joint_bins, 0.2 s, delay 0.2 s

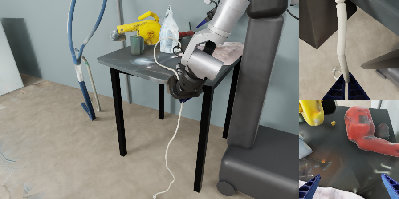R joints 25 -11 8 -135 -12 49 -93, 334 -212 126, 79 13 -60, 15 -99 -2, 103. L joints 8 58 -43 -59 -17 -34 49, 158 386 -89, 42 -46 -78, -73 -69 1, 7. Camera -182 1142 357, 49 -73 -47, -84 -55 -3

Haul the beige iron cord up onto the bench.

128 128 128 128 128 128 128 255 133 138 129 115 130 130 124 1
